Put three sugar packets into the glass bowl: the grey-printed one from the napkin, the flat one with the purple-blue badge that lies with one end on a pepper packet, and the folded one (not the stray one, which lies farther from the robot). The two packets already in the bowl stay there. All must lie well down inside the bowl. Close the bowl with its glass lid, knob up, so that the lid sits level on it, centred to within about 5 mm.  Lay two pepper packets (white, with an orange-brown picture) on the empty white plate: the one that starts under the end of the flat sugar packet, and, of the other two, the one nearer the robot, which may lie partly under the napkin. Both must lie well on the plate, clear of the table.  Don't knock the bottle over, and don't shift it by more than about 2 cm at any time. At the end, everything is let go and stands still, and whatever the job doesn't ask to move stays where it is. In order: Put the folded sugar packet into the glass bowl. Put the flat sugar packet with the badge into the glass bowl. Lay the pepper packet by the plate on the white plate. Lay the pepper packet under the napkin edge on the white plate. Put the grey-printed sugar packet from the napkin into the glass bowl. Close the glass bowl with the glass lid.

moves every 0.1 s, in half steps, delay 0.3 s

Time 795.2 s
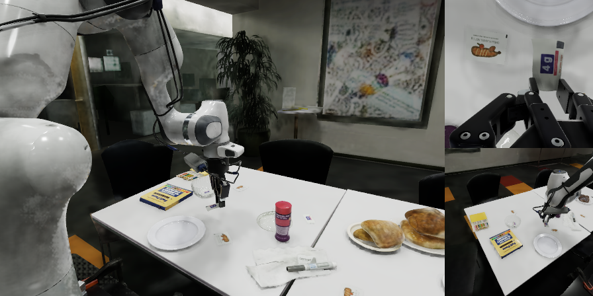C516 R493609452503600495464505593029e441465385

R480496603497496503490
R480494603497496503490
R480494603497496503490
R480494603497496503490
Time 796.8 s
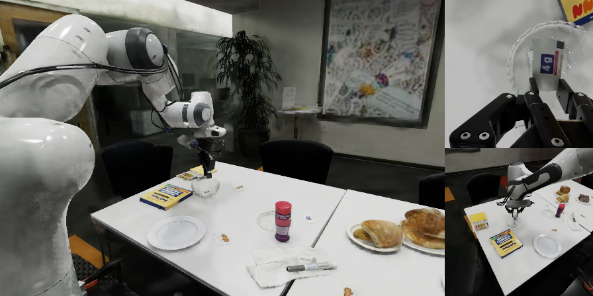C516 R480607506503600497456504590029e439491406

R496538518
R496530511
R497522509498500506490
R497518508498500506490
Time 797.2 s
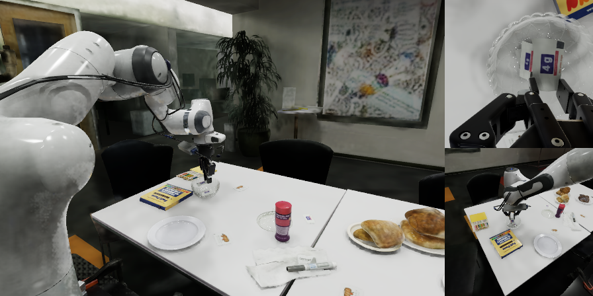C516 R480614510504600497455504589029e439500409

R497516508500500506490
R496512505500500506490
R495512507500500506490
R495512507500500506490
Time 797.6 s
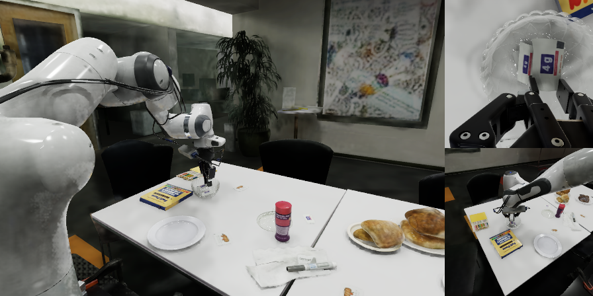C516 R480618511504600497455505589029e440503410

R495512509
R495512509
R495508509500500506514
R495506509500500506508
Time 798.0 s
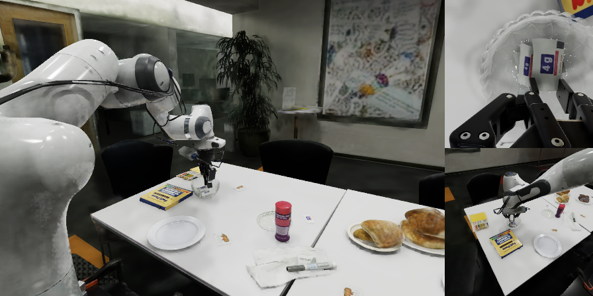C516 R480619511504600496455505589029e440504410

R495504507500502506508
R495502507500502506500
R495502507500502506500
R496502505
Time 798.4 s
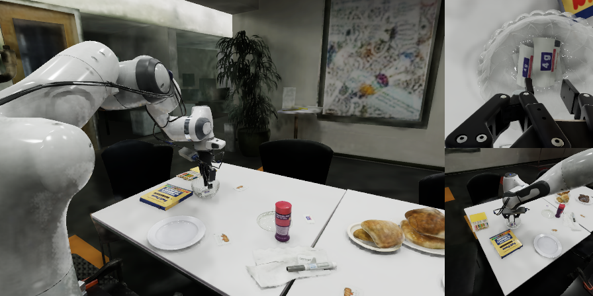C516 R480620511504600496455505589037e440505411

R497500501
R496500501
R496500501
R496500501
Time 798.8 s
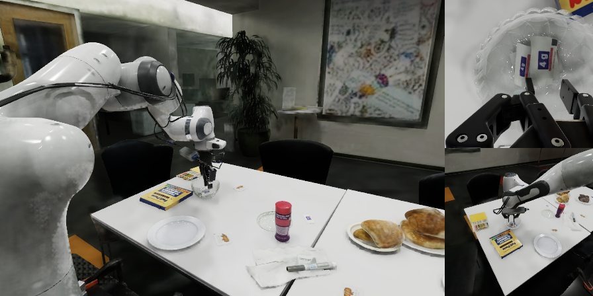C516 R480621512503600496455504589037e441506411

R496500499
hold
hold
hold
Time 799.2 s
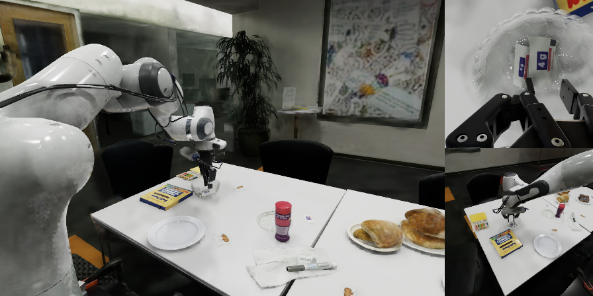C516 R480621512502600496455504589037e441507411

hold
R503462486500488500500
R504422476500478500500
R509416446502468501500
R513418416500460500500
R512440402500462500500
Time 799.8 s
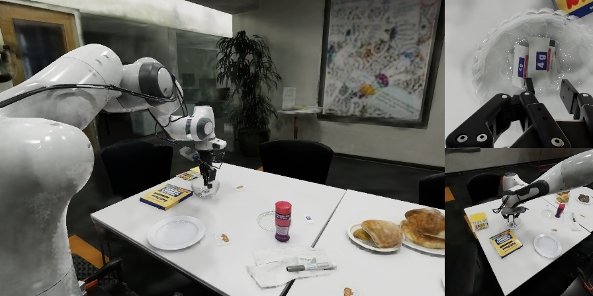C516 R480620512501600497454504589037e441506410

R512462390500460500526
R509480382500458500526
R504488389501460498523
R505490387503458499513
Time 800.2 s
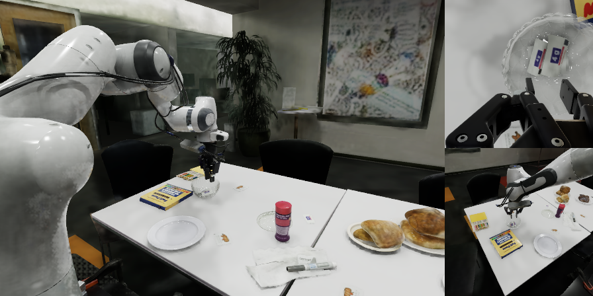C516 R482610506501600497440503580038e442495407

R505490387504456499500
R504488395504458499500
R505486391504458499500
R506486389504456499500
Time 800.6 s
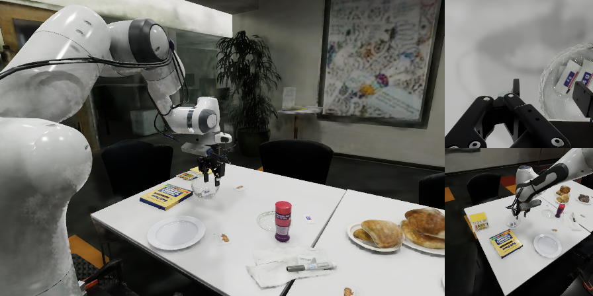C516 R485610495500600496428503570063e443486402

R503486397505458498500
R504486395505458498500
R505486391503456497500
R504484401503458497500
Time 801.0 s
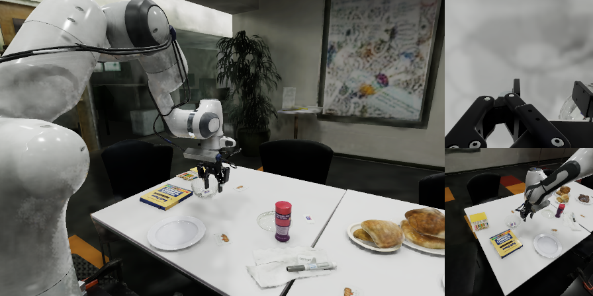C516 R487611480499600497415501553062e446477395

R504484400505458498500
R505484398505456498500
R505484404505458498500
R506486400505456498500
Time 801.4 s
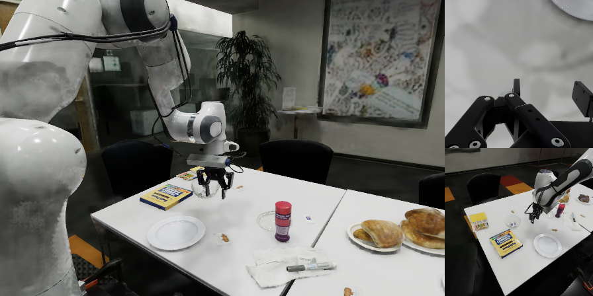C516 R489612467499600497407500536062e448471389

R507486398505454498500
R504484406505458498500
R505486404505458498500
R505486408505458498500
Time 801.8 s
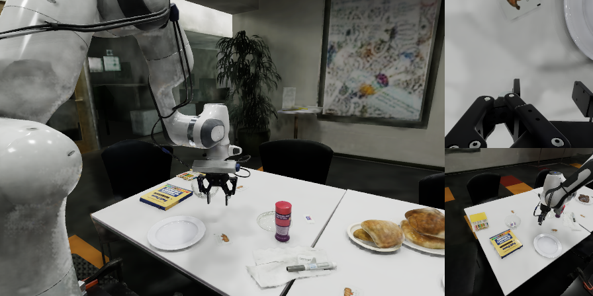C516 R492613455498600497402499518062e450467383

R503486414505460498500
R500486434506470496500
R499490444506474496500
R497494454506476496500
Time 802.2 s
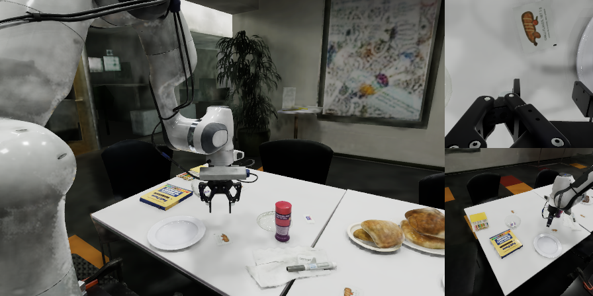C516 R494614442497600497400497500062e452464378

R497496461506478496500
R498496463504480495500
R499494468504482495500
R499494472504484495500
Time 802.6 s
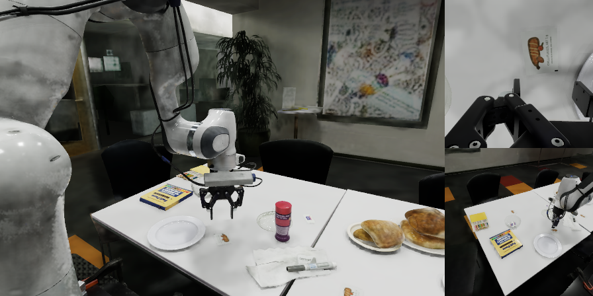C516 R495614435497600497401497490062e453462374

R499492474506484496500
R500492477506486496500
R500492477506486496500
R499490480506488496500
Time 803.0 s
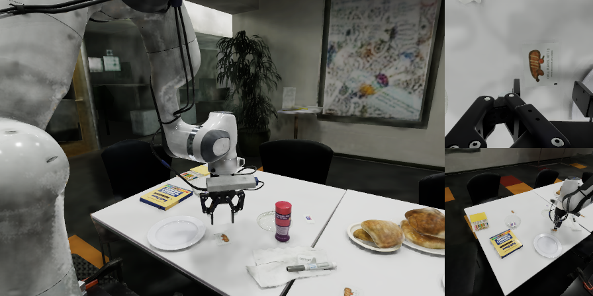C516 R495616431497600496401496483062e454462373

R497488486504490495500
R497486490504492495500
R496486494504492495500
R496486494504494495500
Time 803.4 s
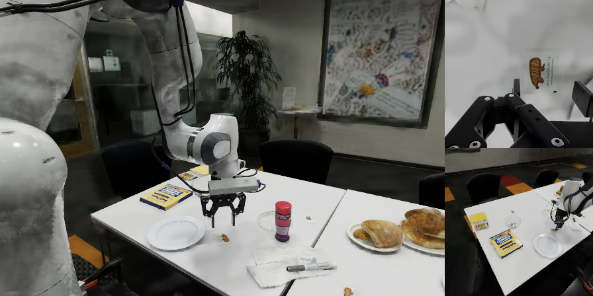C516 R496617428497600496402496480062e455462373

R496486494504494495500
R496486492504494495500
R498488493
R498492495
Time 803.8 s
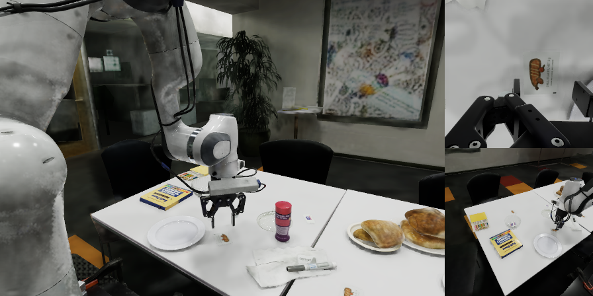C516 R495617428497600497402496479062e455462373

R499496497
hold
R501502503
R503504503
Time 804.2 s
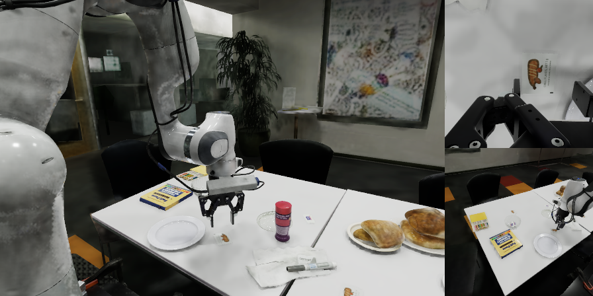C516 R495615427499600498403499477062e453460371

R503504503
R503504503
R503504503
R503504503
R503504503
R503504503
R503504503
R503504503
R503504503
R501504503
R501504503
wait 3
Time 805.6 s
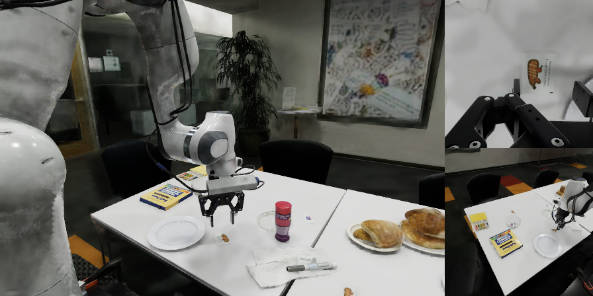C516 R495615427499600498403499476062e453460371

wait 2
R500520500
R502538501500496500500
R502546501
R504550499
R504546499
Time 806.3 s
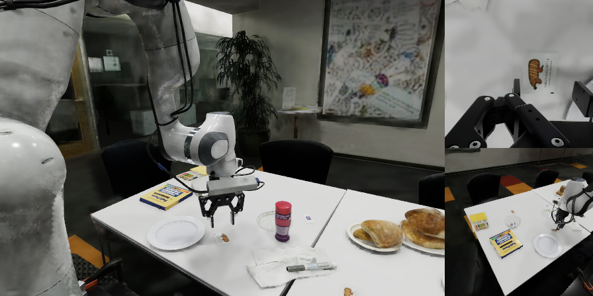C516 R495616428499600498403499476062e454461371

R506540500
R509526499
R509520499
R509516499
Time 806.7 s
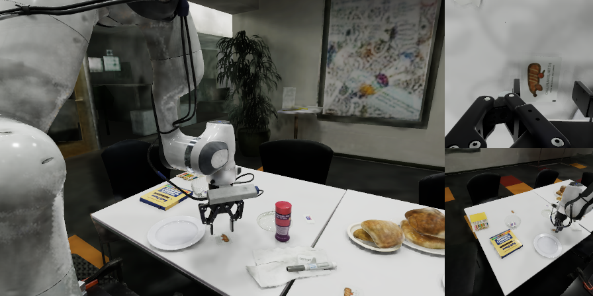C516 R494623428498600498403498475062e457464375

R508514496
R508514496
R508512496
R508510496
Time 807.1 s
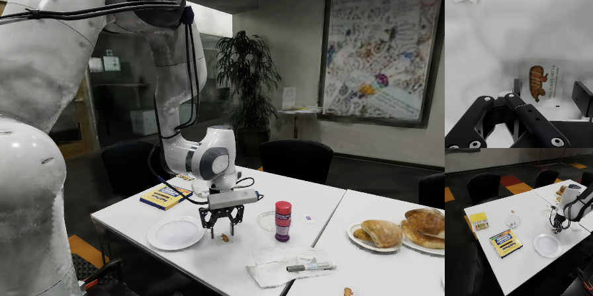C516 R494626428498600499403498475062e459467376

R508508496
R506506496
R506504496
R505504498
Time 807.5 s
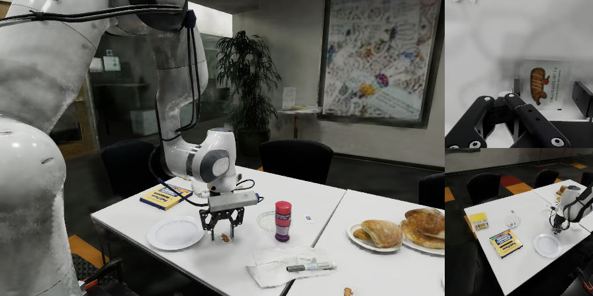C516 R495628428498600499403498475062e459468377

R505504498
R505504498
R506502496501498498494
R506502496501498498494
R504500495498498499491
R500502494498498499495
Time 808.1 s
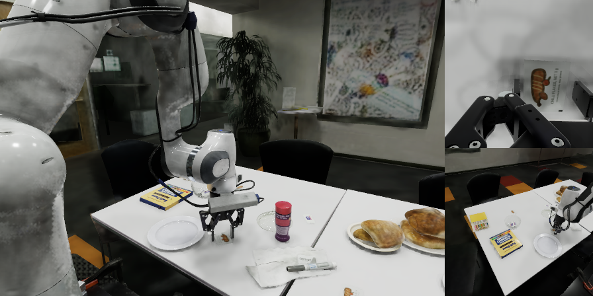C516 R495628428498600499403498475061e460468378

R498502493
R496502492
R496502492497500501488
R496502492497500501488
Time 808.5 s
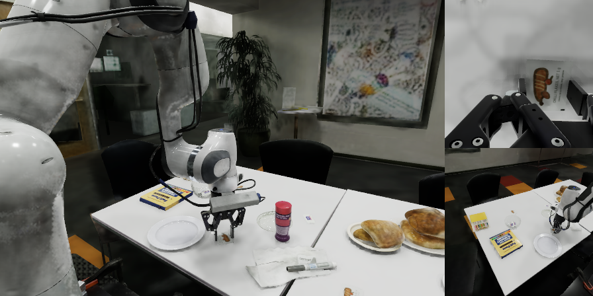C516 R496628428499600499403499474052e460468378

R495504492497500501491
R492504493497500501493
R492504493497500501493
R492504493497500501493
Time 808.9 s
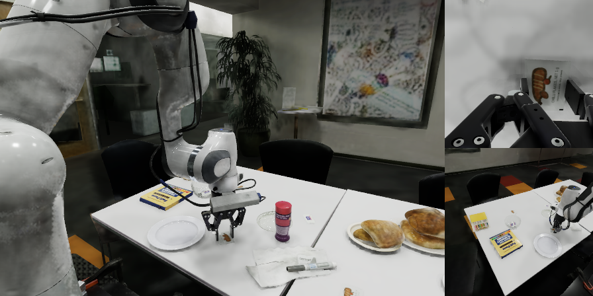C516 R496628428500600500403499474047e460468378

R492504493
R492504493
R492504493
R492504493
R492504493
R492504493
R492504493
R492504493
R492504493
R492504493
R492504493
R492504493
R490486492
R490466492
R460444500497512501490
R428420506499520502490
R402420513500528500490
R386428514500530500490
R383442511500530500490
R388456509500530500490
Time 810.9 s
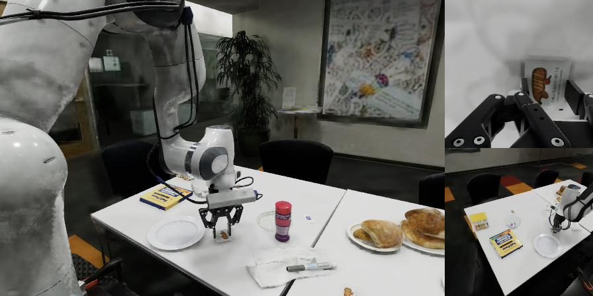C516 R494626429499600499403499476047e458467377

R395466507500532500490
R404470506500532500490
R406476508503532499490
R409478512503532499490
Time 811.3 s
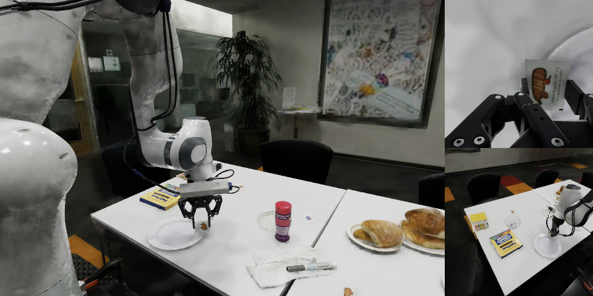C516 R476619433499600499401499488046e447461376

R426480510503526499490
R435486509503524499490
R446492508505524498490
R453496506505522498490
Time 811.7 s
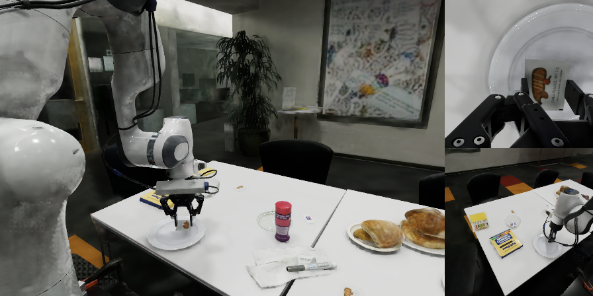C516 R462619435499600498400499500046e441459378

R464504504504518499490
R475512504504516499490
R486516503503514499490
R493514502503512499490
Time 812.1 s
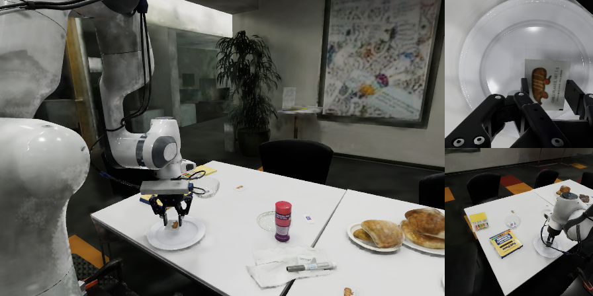C516 R453620437500600498400500507046e437459379

R495514502503510499490
R496512505502508501490
R497508508502508501490
R498506510504508499490
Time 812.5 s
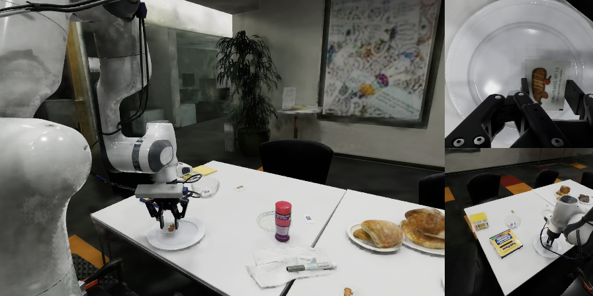C516 R451622436500600498400500510046e436460381

R500504513504508499490
R500504513504508499490
R500504511502508501490
R500502511502508501514
